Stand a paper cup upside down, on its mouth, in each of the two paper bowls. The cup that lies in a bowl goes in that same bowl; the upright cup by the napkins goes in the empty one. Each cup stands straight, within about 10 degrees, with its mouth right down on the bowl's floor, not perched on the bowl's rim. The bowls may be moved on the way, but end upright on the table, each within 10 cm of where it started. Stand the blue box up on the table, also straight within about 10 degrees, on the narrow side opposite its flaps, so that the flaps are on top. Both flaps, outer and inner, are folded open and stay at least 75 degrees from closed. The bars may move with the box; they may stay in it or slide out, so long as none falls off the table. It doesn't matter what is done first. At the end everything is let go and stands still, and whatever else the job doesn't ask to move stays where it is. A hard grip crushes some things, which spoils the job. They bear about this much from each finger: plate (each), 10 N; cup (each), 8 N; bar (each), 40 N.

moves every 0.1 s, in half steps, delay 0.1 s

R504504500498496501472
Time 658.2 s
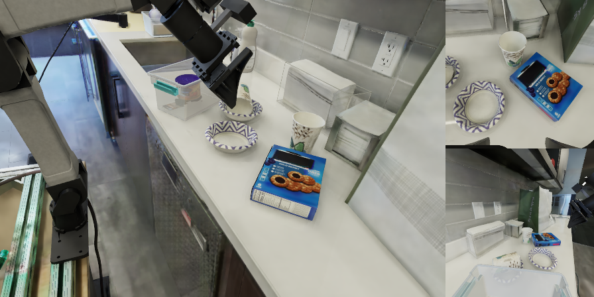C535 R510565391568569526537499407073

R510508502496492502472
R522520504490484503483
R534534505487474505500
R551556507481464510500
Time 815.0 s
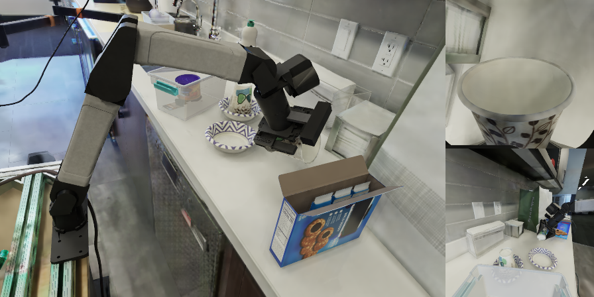C535 R542597402545585529446551433065

R433490454495544541500
R445500464494532532500
R462508475496520522500
R477516483495512516500
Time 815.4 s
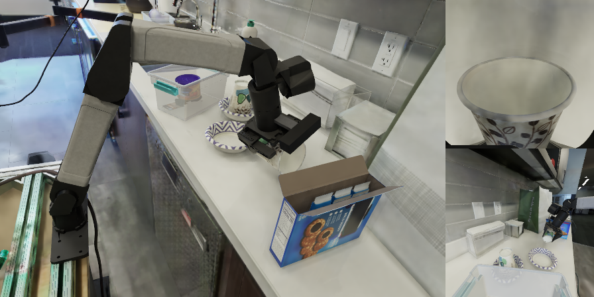C535 R534598398531593520427537443065

R488524486496508514500
R493536490496506514500
R495546491497504515500
R495554491497502515500
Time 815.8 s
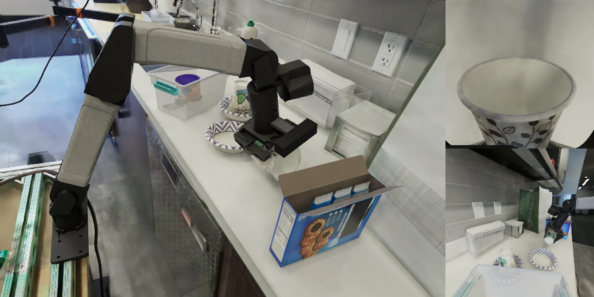C535 R533601397527595519424533444065

R494550492497502515500
R493544490496502514500
R491536491497502511500
R491532491497502511500
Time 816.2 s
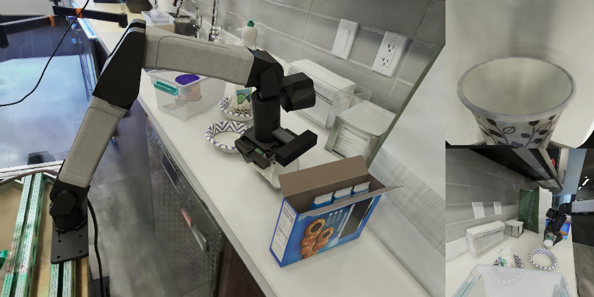C535 R534606397522596518422528444065

R491526491498502508500
R491524491498502508500
R491520491498502508500
R491520491498502508500
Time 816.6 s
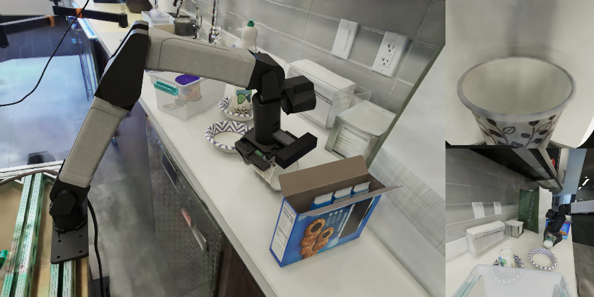C535 R533607397521596517422527444065

R491520491498502508500
R493518490498502505500
R494516492
R494514492
R495510496
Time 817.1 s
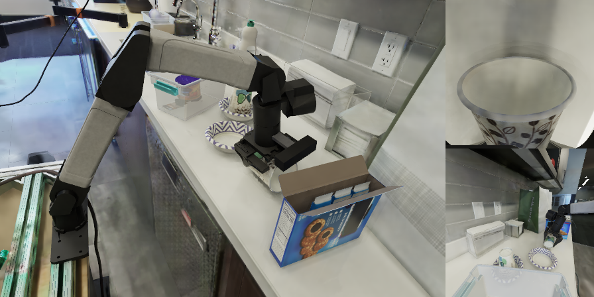C535 R533609396520597517421526445065

R497506499
hold
hold
hold
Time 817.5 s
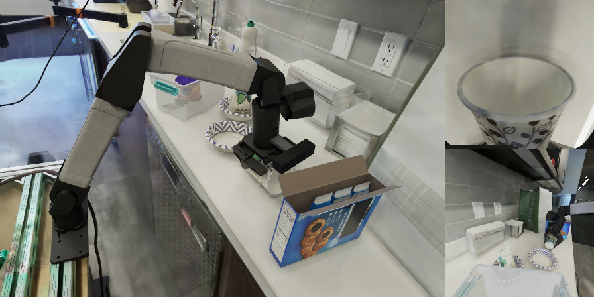C535 R532610396518597516420524445065

R503496501
R503496501
R503496501499500498510
R504496503501500497510
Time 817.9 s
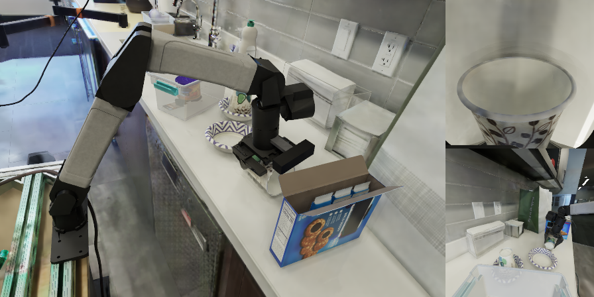C535 R532610396518597516420524445067

R504494503501500497507
R504494503
R502484499
R499474498501500493500
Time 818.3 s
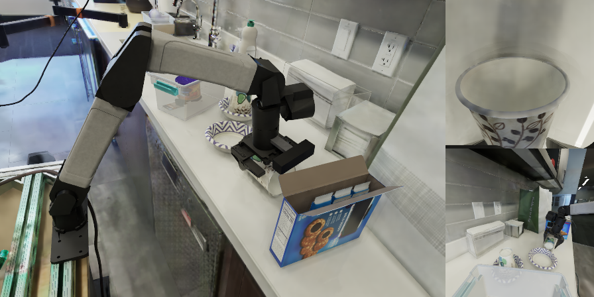C535 R532610396518597516420524445075

R494452494502498487500
R489428492501498481500
R480402488497484472500
R475382486492470464500
R467386486480442458500
R459402488468420460500
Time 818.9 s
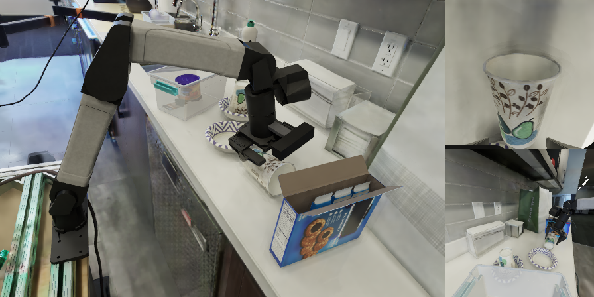C535 R530597394530594517429534438075

R459422486454398464500
R459430490443384465500
R461432487437374466500
R465434480433370468500
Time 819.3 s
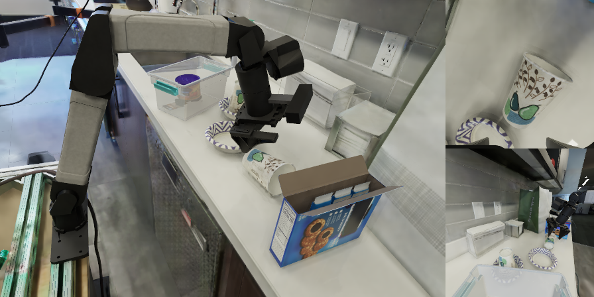C535 R527591393537592513473524407075

R473438474429368472500
R480442470426368476500
R488452473424366481500
R493466474424366488500
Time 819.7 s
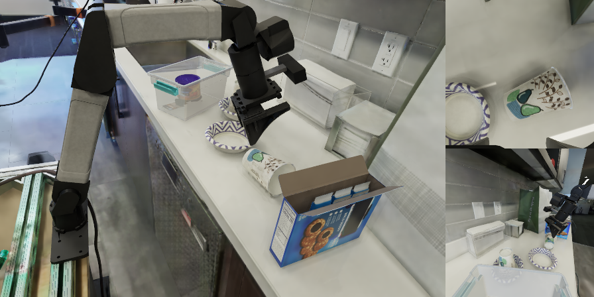C535 R525587392541591509535494407075

R503480480423366496500
R511492487422368503500
R519508497421368510500
R523524506421368517500
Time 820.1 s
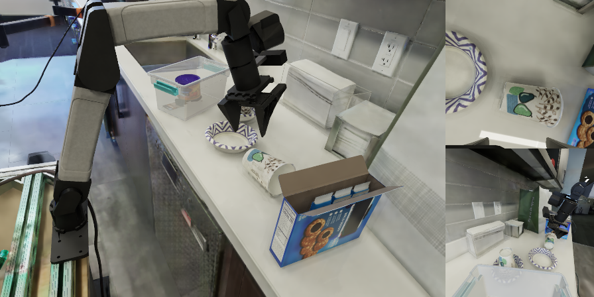C535 R526586391539592503581468451075

R524536515422368523500
R523538522424370527500
R522534525433382527500
R519528526442394526500
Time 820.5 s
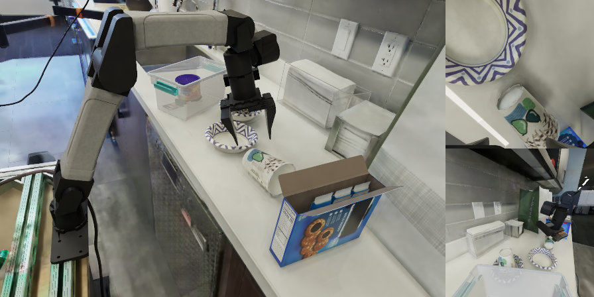C535 R529594394529595491595473517075

R513518520455416522500
R510510515466436518500
R506498511479458511500
R502494508486472507500
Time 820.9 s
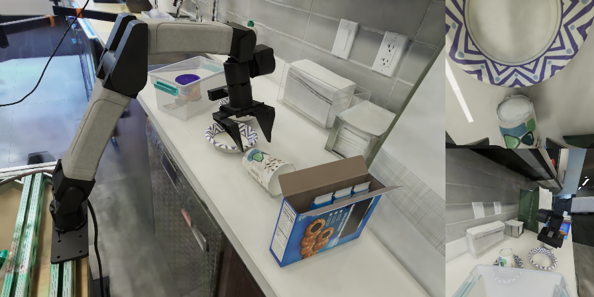C535 R531598396524596483586487549075

R500492509491482505500
R498492510493486504500
R498494510495488503500
R497494511495490503500
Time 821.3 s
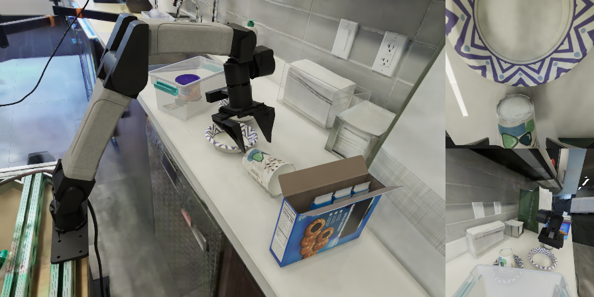C535 R532598396524595482584488554075

R498496508497492504500
R497498504
hold
hold
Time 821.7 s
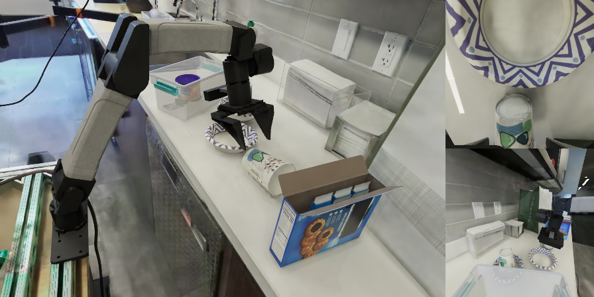C535 R531597397524595482582490557075

hold
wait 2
R503508501498502501500
R503516501497502504500
R504530500495502507500
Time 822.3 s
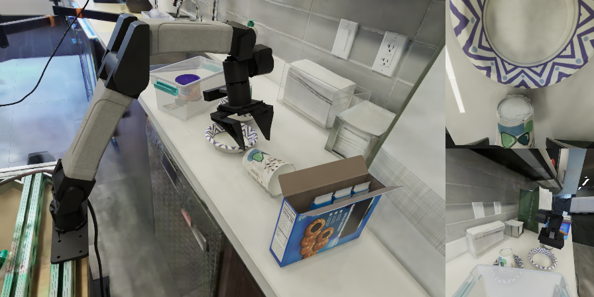C535 R531598397523595481582492557075

R505540497493504508500
R505548493493504508500
R507552487493504508500
R508552485492504506500
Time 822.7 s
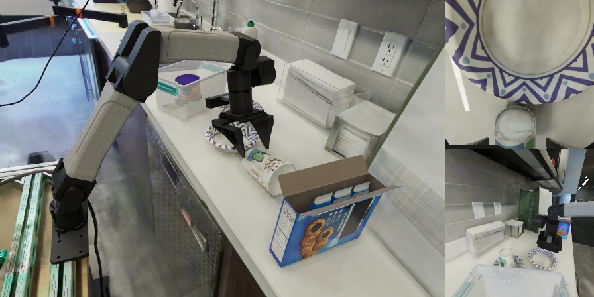C535 R532605397517596478582498557075

R509556482492504506500
R509548482493504504500
R509536484496504502500
R509520486
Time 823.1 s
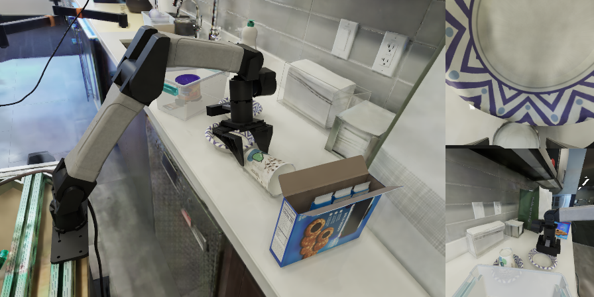C535 R532611396513596474582504557075

R509512491
R507512492499502498495
R506512490499502498495
R506512490499502498495
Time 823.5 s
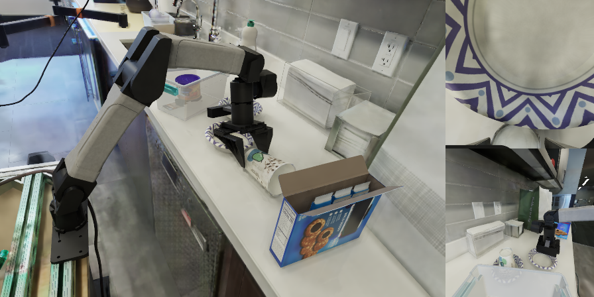C535 R532611396513596475582503557067

R504510491499502498495
R504504495499502498495
R504500500
hold
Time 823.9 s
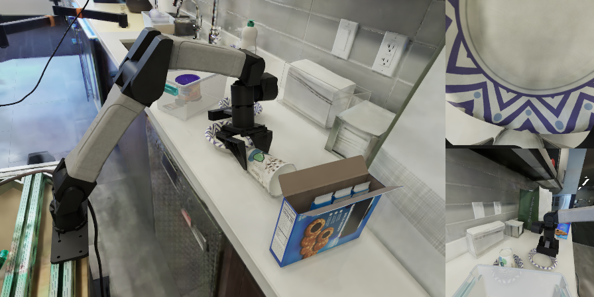C535 R533612395514596474583503556062

hold
R500484500501500497500
R499470498502500495500
R500454500504500491500
R500440500507500487500
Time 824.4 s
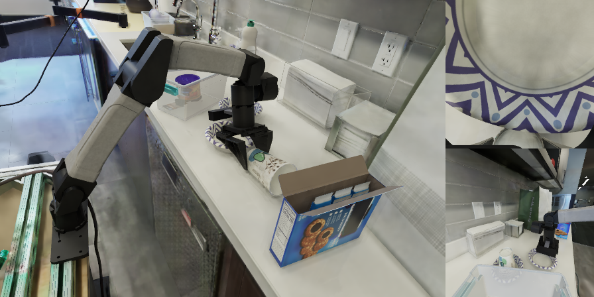C535 R533612395514595474583503556062

R501416502512500480500
R503390501516500475500
R504364503519500467500
R505352504522500464500
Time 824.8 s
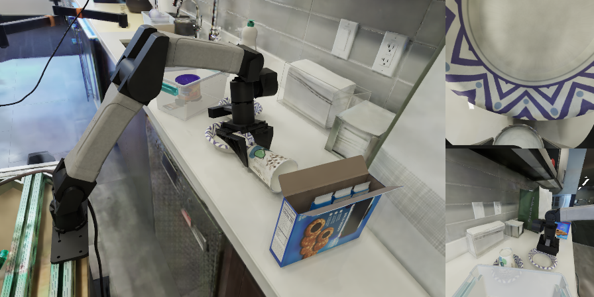C535 R533606395519595477583497556062

R506342508528502458500
R505334509532506454500
R504344516542512451500
R506354524552520448500
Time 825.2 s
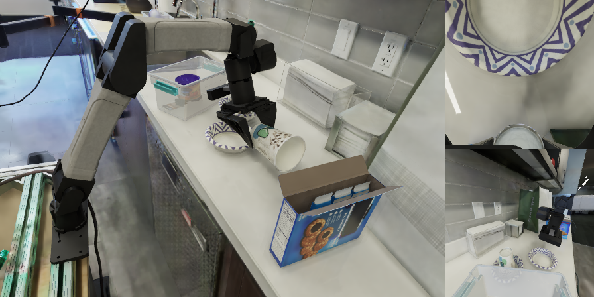C535 R534590396534593486581478554063

R508380536563530448500
R507402548573534450500
R504428559583536456500
R501440565589536459500
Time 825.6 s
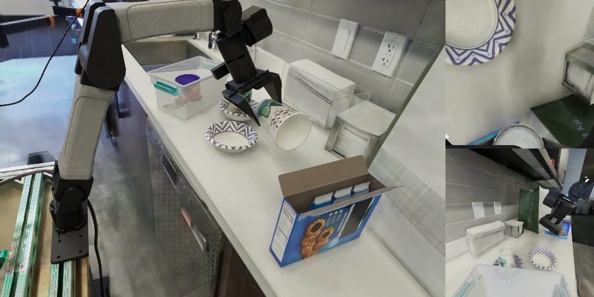C535 R537578399555584501579448531063

R500440572597534460500
R497432581601532460500
R491426586607528463500
R490420589610524464500
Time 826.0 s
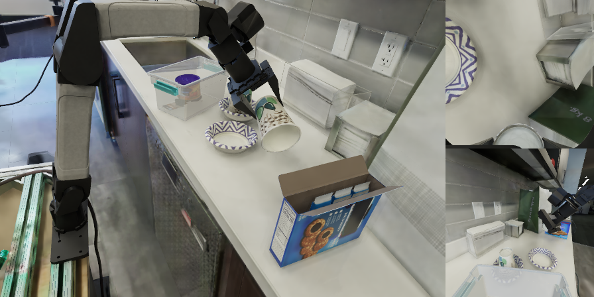C535 R537577405569571517572431493063

R483422588613520470500
R479424588615516473500
R469426587615510478500
R462424586617504481500
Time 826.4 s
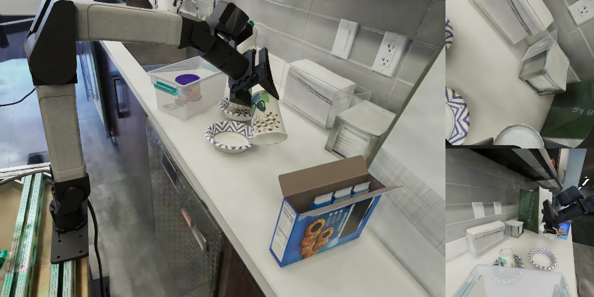C535 R536576414579550534561436453063

R451422583616498484500
R445420579617494486500
R437424574613490490500
R433428570607486493500
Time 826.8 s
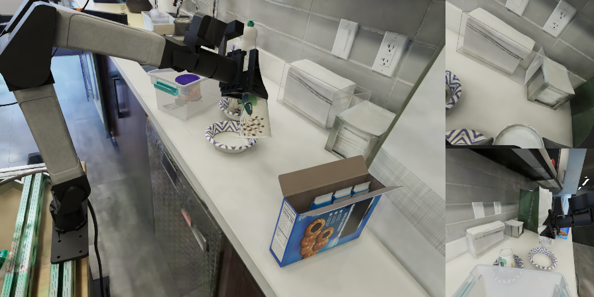C535 R530576421583528548556463426063

R436444559591484497500
R440458550575484501500
R453474539553486501500
R462486531538486503500
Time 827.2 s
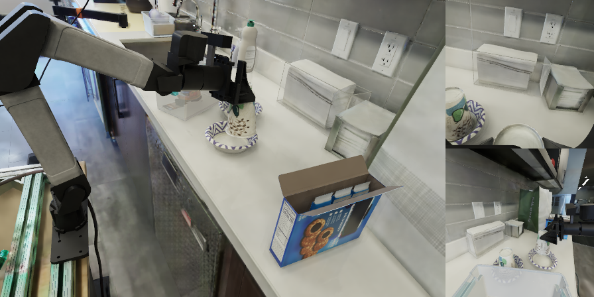C535 R524578426582513555557491418063

R470484525523488501500
R475484522516488501500
R477478521513490500500
R479478520511490499500
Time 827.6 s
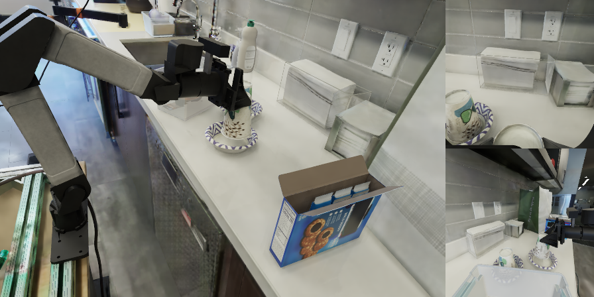C535 R523580427582511557557496418063

R478482518509490500500
R478482518509490500500
R478482518509490500500
R478482518508490498500
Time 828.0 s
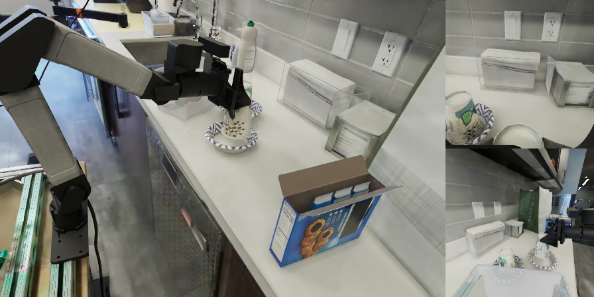C535 R522580427581511557558497418063

R481482515508490498500
R487480509505494497500
R492480502505496497500
R496484500
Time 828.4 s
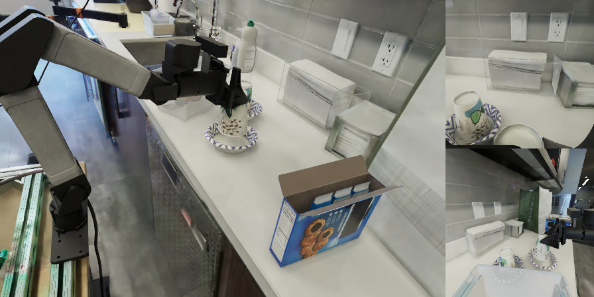C535 R520579429579510560561500421063

R500492500
hold
R504504498
R504504498
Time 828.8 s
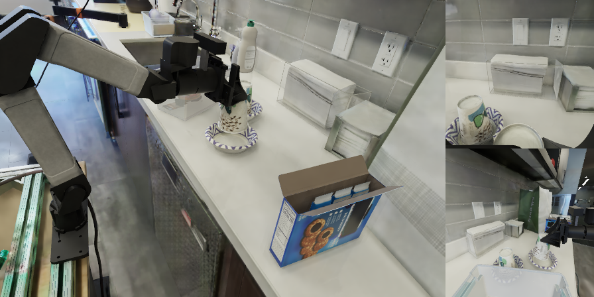C535 R519577430578508562562500421063

R504504498
R504504498
R502504499
R502504499
hold
R502504499
R502504499
R498500501
R496496505
R494496506498498501500
R492498506
R493510504496498505500
R493524504494500506500
R495540503491500509500
R495556503490500512500
R496572500487500514500
R496584502486500516500
R496582502488500515500
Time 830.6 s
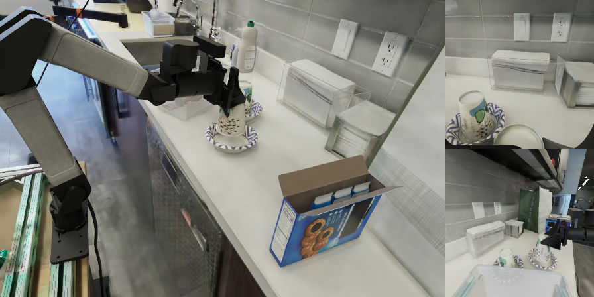C535 R519582430578512561562500421063

R497574504489500513500
R499554503491500509500
R500536504494500506500
R500522504
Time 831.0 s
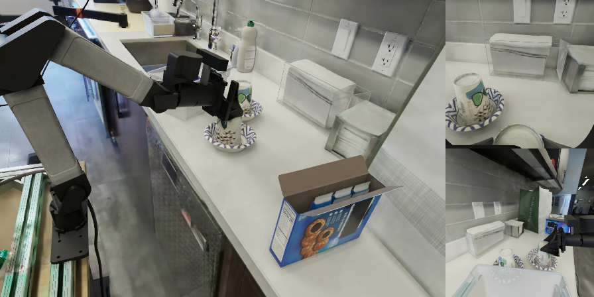C535 R518590429577519561562500421063

R499518503
R499520503
R499520503
R499518503497500504512
R499518503497500504512
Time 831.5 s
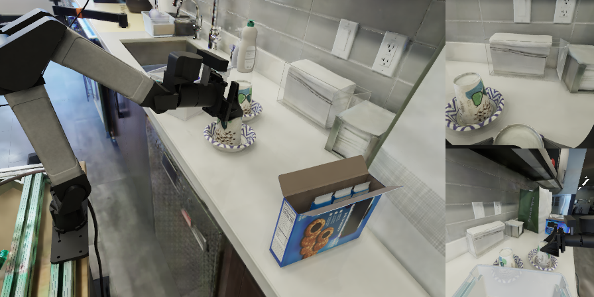C535 R519590430577519561562500422068

R499512503496500502507
R498506501
R497494499
R495484496
